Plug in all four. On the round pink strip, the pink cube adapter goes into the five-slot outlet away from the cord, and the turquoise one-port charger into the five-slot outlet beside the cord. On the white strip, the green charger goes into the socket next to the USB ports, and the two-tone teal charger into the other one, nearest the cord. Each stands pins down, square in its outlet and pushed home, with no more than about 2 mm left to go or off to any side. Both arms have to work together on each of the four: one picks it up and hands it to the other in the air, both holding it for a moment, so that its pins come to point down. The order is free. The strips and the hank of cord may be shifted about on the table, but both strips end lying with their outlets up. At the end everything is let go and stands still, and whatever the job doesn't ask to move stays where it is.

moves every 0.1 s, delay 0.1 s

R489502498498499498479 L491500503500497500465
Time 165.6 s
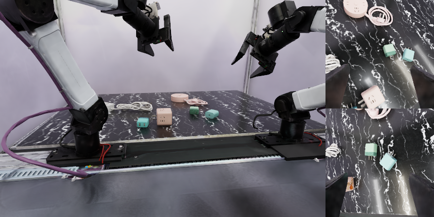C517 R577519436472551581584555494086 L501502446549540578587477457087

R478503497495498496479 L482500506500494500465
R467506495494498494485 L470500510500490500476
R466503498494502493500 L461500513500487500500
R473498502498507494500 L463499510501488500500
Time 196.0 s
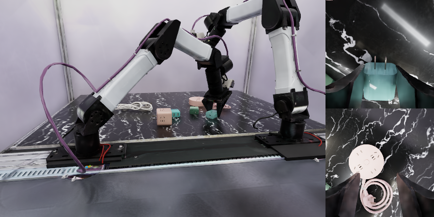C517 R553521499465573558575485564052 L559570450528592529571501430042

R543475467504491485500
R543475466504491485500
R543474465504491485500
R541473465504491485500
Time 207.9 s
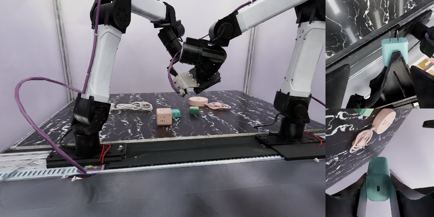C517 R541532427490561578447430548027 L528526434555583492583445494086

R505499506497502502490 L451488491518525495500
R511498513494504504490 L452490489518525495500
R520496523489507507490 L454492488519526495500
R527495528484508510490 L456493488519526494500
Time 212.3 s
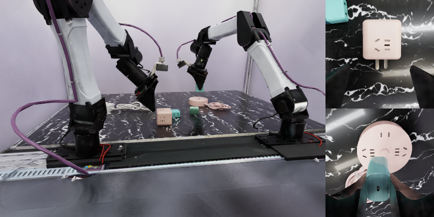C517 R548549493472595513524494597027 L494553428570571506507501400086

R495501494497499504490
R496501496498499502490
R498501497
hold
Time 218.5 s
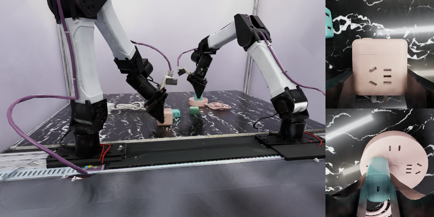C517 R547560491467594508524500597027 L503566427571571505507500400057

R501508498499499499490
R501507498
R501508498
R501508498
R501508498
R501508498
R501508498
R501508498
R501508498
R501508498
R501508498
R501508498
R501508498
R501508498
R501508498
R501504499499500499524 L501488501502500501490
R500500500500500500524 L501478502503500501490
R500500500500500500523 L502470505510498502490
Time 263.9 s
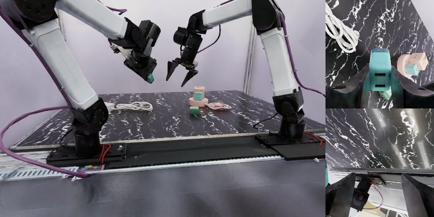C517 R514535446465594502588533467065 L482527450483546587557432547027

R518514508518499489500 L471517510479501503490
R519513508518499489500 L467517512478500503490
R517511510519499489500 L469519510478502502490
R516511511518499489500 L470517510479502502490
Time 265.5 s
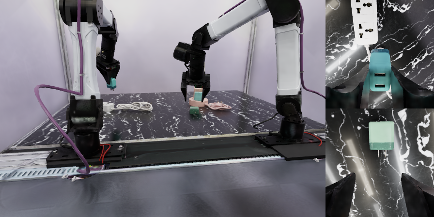C517 R535554448507588548599501484065 L437538471469589533548484586027

R503505509510501496500 L485519497484500499490
R501502507509501497500 L489516494488500499490
R500500506507501498500 L492516492490500499490
R500500505506501498500 L495516492492500499490
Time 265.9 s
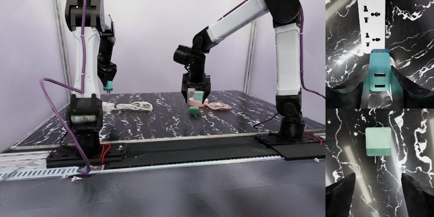C517 R536556449509585552599500484065 L433541473469592523547494588027

R502500505505501498500 L496516495493500499490
R502500504505501498500 L495518497494499499490
R502501504504501498500 L495518497494499500490
R501500503504501498500 L494517497495499500490
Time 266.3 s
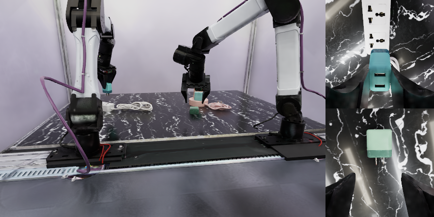C517 R536556450509584554599500484065 L432544472469593520547497588027

R500500503 L495515497496499500490
L495512497496499500490
L495511498497500500490
L496511498497500500490
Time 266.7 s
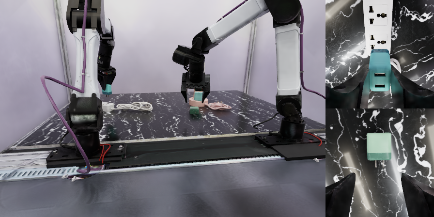C517 R536555451510582557599499483065 L432545472469593518547498588027

R501502499 L496510498497500500490
R500502499 L496510498497500500490
R500502499 L497509498
L498507498
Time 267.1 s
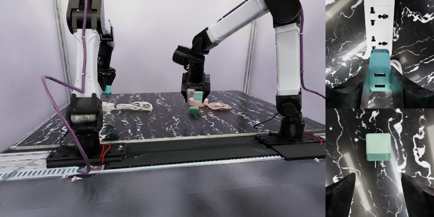C517 R536555451511582557599499483065 L431546472469594517547500588027

L499503499
hold
hold
hold
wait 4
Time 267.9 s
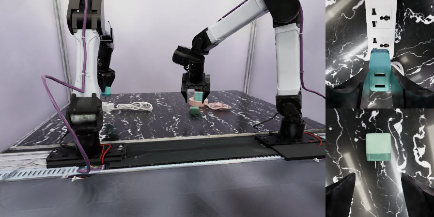C517 R536556451511582557598499483065 L431548472469594516547501588027

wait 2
R501507504 L496502498
R502514508 L492505498
R502521512499499500500 L491507498
R502524512 L493506500500500500490
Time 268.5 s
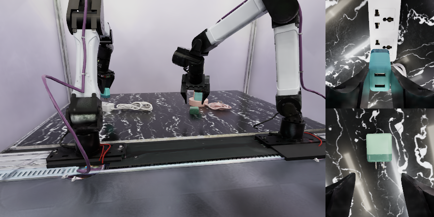C517 R536558451511582556599498483065 L430549471469594515547502588027

R502522513 L497504502
R500514510 L500503502
R498511508500498503500 L501504501
R498510508500498503500 L501505501
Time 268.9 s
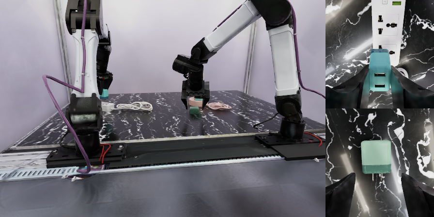C517 R537564454513582556598497483065 L428551470469594515547502588027

R499511507 L501505501
R500511506 L501504502
R500510505 L501504501
R500509505 L501502501
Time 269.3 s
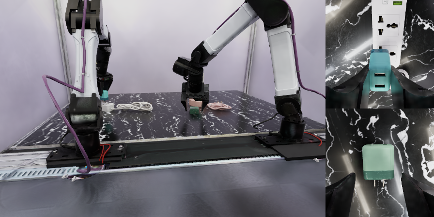C517 R536567455511582557599498483065 L428552470469594515547502588027

R500510506 L501502501
R501508505
R501506504
R501503502
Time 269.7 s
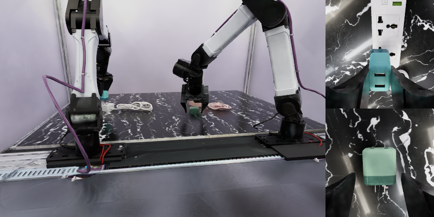C517 R536569456511581557599498483065 L428552471469594515547501588027

R500502502
R501503502
R501503502
R501502501
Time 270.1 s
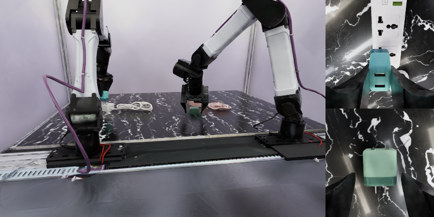C517 R536569456511582557599499483065 L428552471469594515547502588027

hold
hold
hold
hold
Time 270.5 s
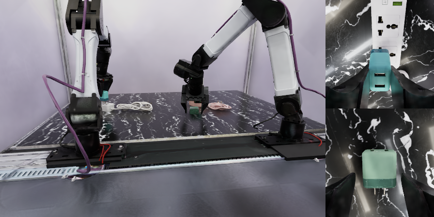C517 R536569456510582556599499484065 L428552471469594515547502588027

hold
R501500500500500500460 L502499501
R501500500500500500460 L503499501
R501500500500500500460 L502500501
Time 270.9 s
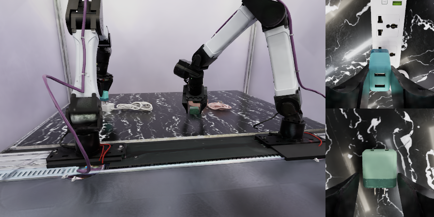C517 R536570456509582556599499485048 L428552471469594515547502588027

R500499500500500500460 L502501500
R500499500500500500460 L501503500499500499490
R501500500500500500460 L502504500
L502506500
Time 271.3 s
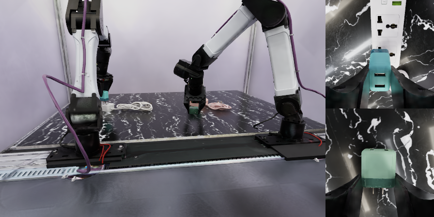C517 R536570456509582556599499485041 L428553471469594515547502588027

L502505500498500500490
L501504500
L501505499
L501502500
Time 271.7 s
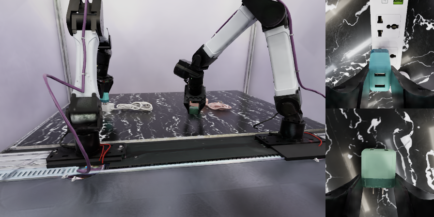C517 R536570456509582556599499485041 L428555470470594513547503588027

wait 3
L500504499
L500507499501500500490
L500513496499499500490
L501516493497500500490
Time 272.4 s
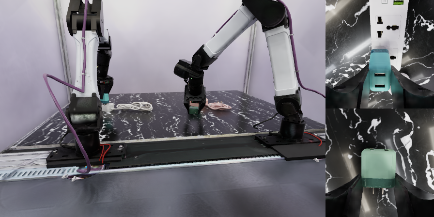C517 R536570456509582556599499485041 L428556471470594513547503588027

L502520490495500499490
L502525487494500499490
L502528486492500499490
L503523487493500499490
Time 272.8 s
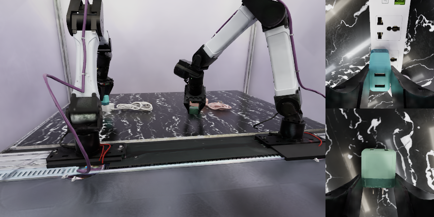C517 R536570456509582556599499485041 L428557470470595513547503588027

L503523488493500499490
L501515492496500500490
L500507497499500500490
L500507497
L500508497
L501508497
L501508497
L501508497
L501508497
L501508497
L501508497
L501508497
L501508497
L500508497
L500508497
L501508497
R499488499500499500490 L501504498499500500525
R498477499501497501490 L500500500500500500525
R493470497502491505490 L499500500500500500523
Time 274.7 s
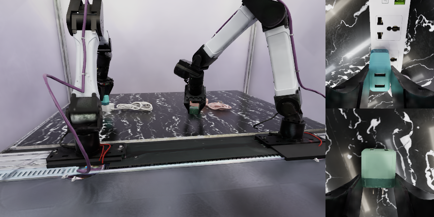C517 R537569456510583556599499485041 L428557470470594513547502588038

R485464499505485510490
R478463499507479513490
R472467499508476515490
R465469500509474517490 L500488499
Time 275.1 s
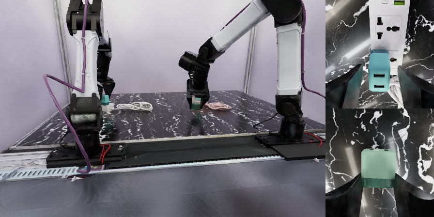C517 R537562453499583556600504496041 L428557470470594513547502588050

R461469500510474518490 L500477499
R458467501511473520490 L506467497499504496509
R456464501511473521490 L513460494498508492509
R454463500512473521490 L523465487496513487506
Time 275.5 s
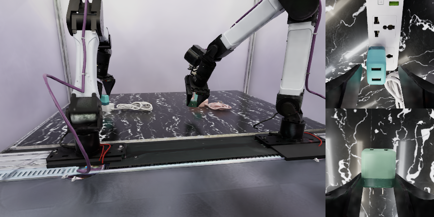C517 R532558449476580555597516519041 L429553472471595515548501587056

R453462500512472522490 L530470480494516483500
R453462498512472522490 L536474476494518481500
R454462497512472522490 L540472474496519480500
R454461497513472523490 L543469474498520479500
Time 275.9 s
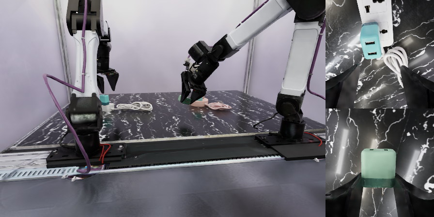C517 R524554446453574548587528541041 L436548469487598513560497580059

R453459496513472523490 L545465474500520478500
R454458495513472524490 L546463472501520478500
R453457494513472524490 L549464471501520477500
R454459493513471524490 L551466469501521477500
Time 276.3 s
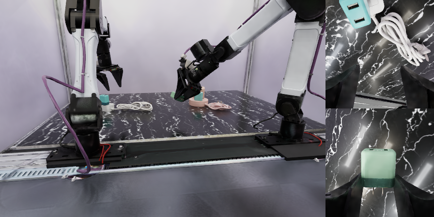C517 R516549444433563538570538560041 L445542464508599511570487570059

R455462492513471523490 L552467466501521476500
R457466491512471523490 L552469464501521476500
R457466490512471523490 L551469463501520476500
R459463491513472524490 L550468463502520475500
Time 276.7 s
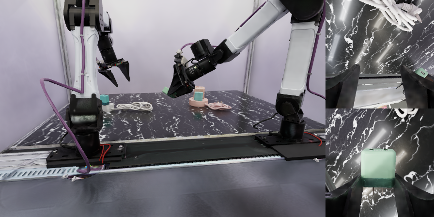C517 R508545440417551523548545575041 L458536457529595509577471557059

R459461492514472524490 L550467463503519474500
R463460495514476523490 L548468464503518474500
R467459498513480521490 L545469466503517475500
R473461500512485518490 L537473472503513479500
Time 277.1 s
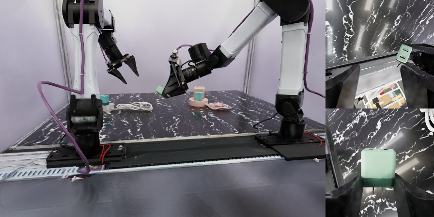C517 R501544436408540505526549584041 L469531450549587505578454543059

R478465503511489515490 L533476475503512480500
R481470505510492512490 L529479477503510482500
R483473506509494511490 L527480479503509483500
R484475506509495510490 L523481482503508486500
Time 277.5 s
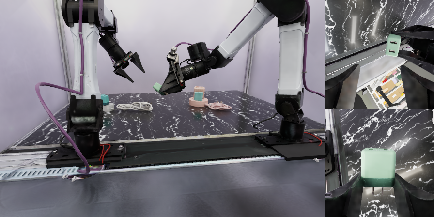C517 R499541435406534499516548586041 L476528445561579500574442535059

R485476506509496510490 L521483486503506488500
R487478506508497509490 L519486489503504490500
R491484504506498507490 L518489489503503491500
R494491502504499504490 L518490491503503492500
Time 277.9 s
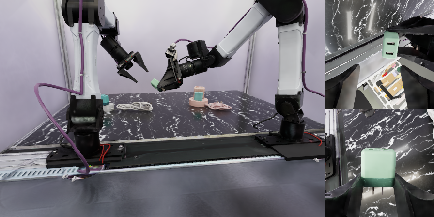C517 R496536437404528498511544589041 L480528443567575498571437532059

R497497500 L517489492503503493500
L516488493503502493500
L514488493503502493500
L511487493502501494500
